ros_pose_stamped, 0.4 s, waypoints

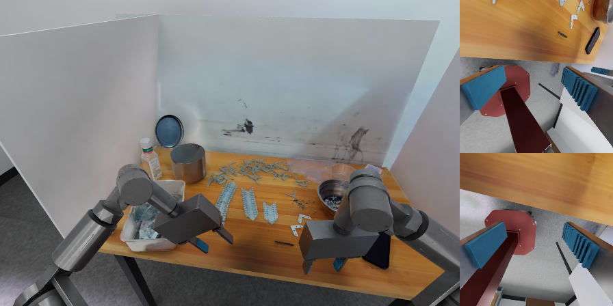R 335 -243 121, 0 1 -100, 7 -100 -1, 74. L 390 31 136, 0 -57 -82, -1 -82 57, 74. Base. Camera 53 0 691, 81 -1 -59, 0 -100 1
right_pose: {position: {x: 0.3348, y: -0.2430, z: 0.1208}, orientation: {x: -0.999, y: -0.037, z: 0.002, w: 0.003}}
right_gripper: {position: 0.0740}
left_pose: {position: {x: 0.3903, y: 0.0312, z: 0.1364}, orientation: {x: 0.955, y: -0.005, z: 0.003, w: 0.298}}
left_gripper: {position: 0.0740}
base: {forward: 0.0000, left: 0.0000, turn_left: 0.000}

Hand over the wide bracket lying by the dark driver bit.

right_pose: {position: {x: 0.3348, y: -0.2427, z: 0.1206}, orientation: {x: -0.999, y: -0.037, z: 0.002, w: 0.004}}
left_pose: {position: {x: 0.3904, y: 0.0311, z: 0.1361}, orientation: {x: 0.955, y: -0.006, z: 0.004, w: 0.298}}
base: {forward: 0.0199, left: -0.0012, turn_left: 0.004}
